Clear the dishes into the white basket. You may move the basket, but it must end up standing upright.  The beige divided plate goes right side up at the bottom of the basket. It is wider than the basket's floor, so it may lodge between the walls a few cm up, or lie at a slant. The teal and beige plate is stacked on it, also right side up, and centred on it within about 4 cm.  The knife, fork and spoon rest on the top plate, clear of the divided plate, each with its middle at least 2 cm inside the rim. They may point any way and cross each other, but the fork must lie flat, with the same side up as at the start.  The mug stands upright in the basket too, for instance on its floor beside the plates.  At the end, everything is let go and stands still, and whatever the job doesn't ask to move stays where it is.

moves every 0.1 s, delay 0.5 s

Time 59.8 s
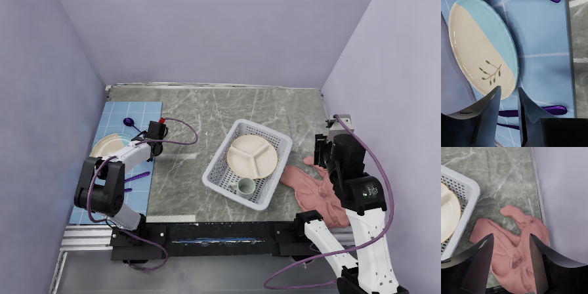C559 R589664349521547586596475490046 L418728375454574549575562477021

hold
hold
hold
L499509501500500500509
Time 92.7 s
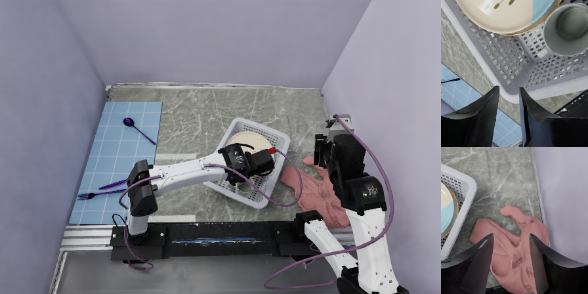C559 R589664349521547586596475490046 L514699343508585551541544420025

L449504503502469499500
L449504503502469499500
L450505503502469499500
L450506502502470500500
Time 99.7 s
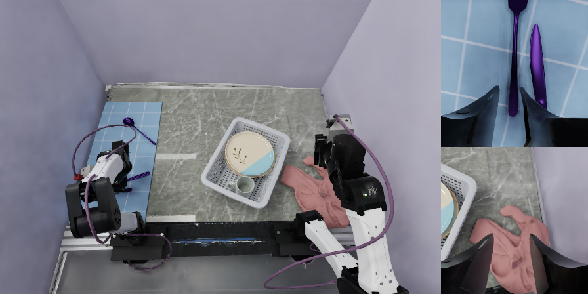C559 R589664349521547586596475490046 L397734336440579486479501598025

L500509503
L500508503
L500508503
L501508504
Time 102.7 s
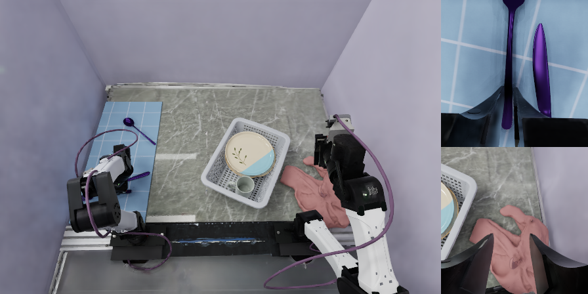C559 R589664349521547586596475490046 L397739336440578486478501598011

L502462501
L512448504501507500490
L523446502499514499490
L535458497495520499490
L538469494491523499490
L539475495491524500490
L538476497492524500490
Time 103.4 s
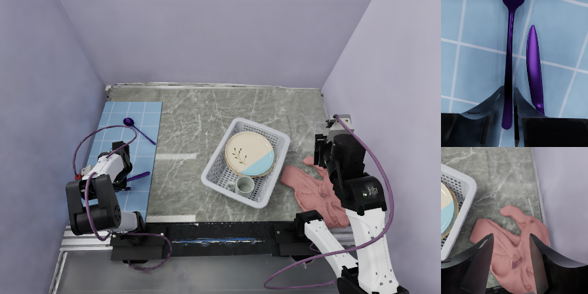C559 R589664349521547586596475490046 L396733338439578489479498598011

L537476500494524500490
L536476502495525500490
L536478503494525501490
L536480503494526501490
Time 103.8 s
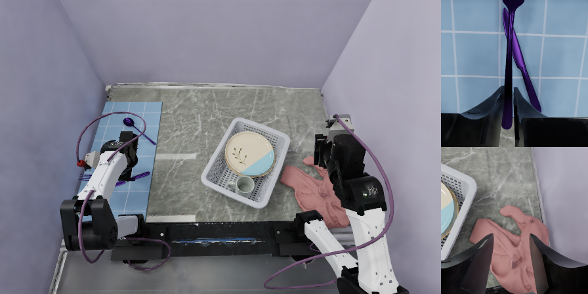C559 R589664349521547586596475490046 L405719343438578503497493600011

L536482504494527502490
L536486505494527502490
L536489506493527503490
L537490508494527503490
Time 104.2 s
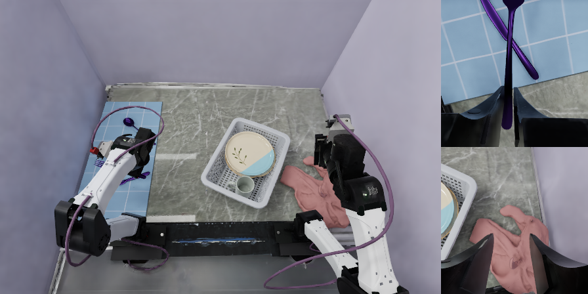C559 R589664349521547586596475490046 L420710347441578520526495596011

L538490509494528503490
L538491510495528503490
L539491511495529503490
L541492513496529502490
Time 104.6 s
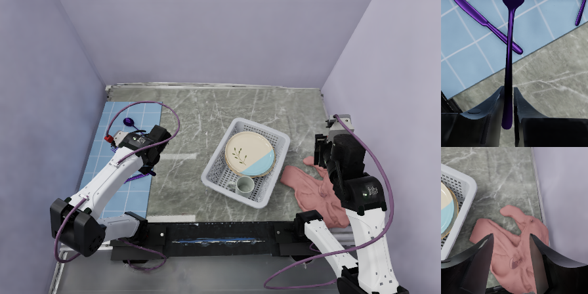C559 R589664349521547586596475490046 L433702350449578535551495586011

L542493515497530502490
L544494516498530501490
L545494516498530501490
L546494517498531501490
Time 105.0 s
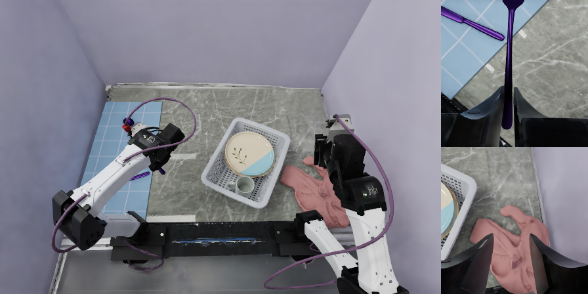C559 R589664349521547586596475490046 L445698352458578546572499569011

L548493518499531501490
L548494518499531500490
L549494518500531500490
L549495518500532500490
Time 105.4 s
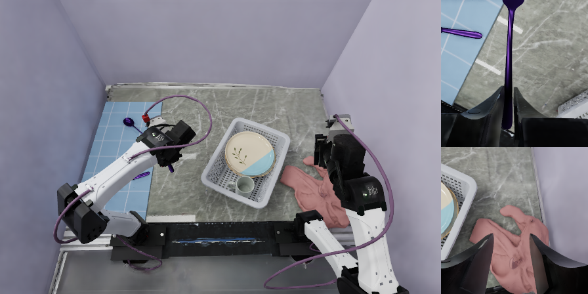C559 R589664349521547586596475490046 L457695355470579553588501547011

L550495518500532500490
L551495518500533499490
L553496518501533499490
L553496517501533498490
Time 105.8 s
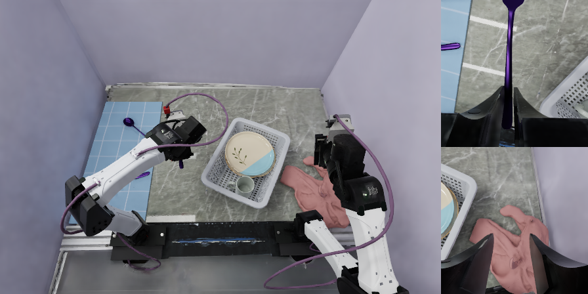C559 R589664349521547586596475490046 L468693358483580558597502525011

L554497517501533498490
L554497517501533498490
L554499517502533498490
L555500516502534498490
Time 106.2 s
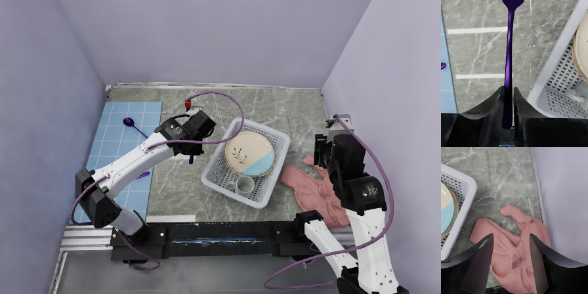C559 R589664349521547586596475490046 L481692362500581558600503495011

L555502516502534497490
L555502516502534497490
L555503516502534497490
L555503515502534496490
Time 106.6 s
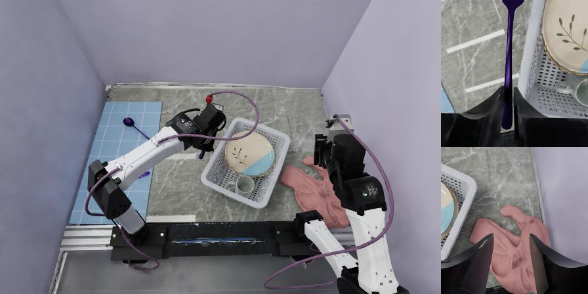C559 R589664349521547586596475490046 L494691366516582554595503468011

L551508514502531497490
L544513511501527498490
L535513508501521498490
L526514506501515498490
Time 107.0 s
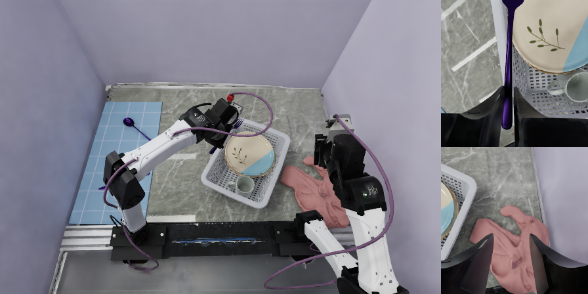C559 R589664349521547586596475490046 L507693369529583547582503443011

L519514505502510498490
L517512506502507498490
L517513506502506497490
L515514506502506498490
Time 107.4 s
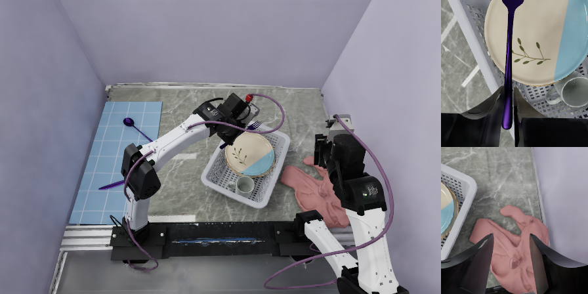C559 R589664349521547586596475490046 L518696373539584538566503425011

L514514506502505498490
L512515505501505498490
L511518504501504498490
L510521503500504498490
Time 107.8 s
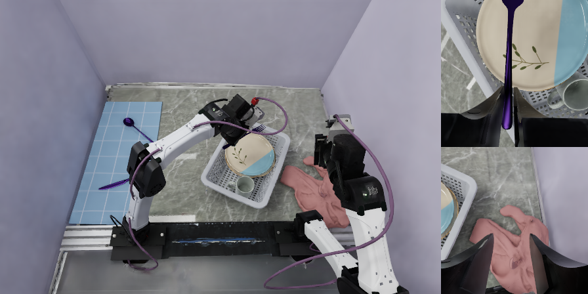C559 R589664349521547586596475490046 L520699374540585535561504421011

L509519503500504498490
L510514503501504498490
L510510504501504497490
L510509504501504497490
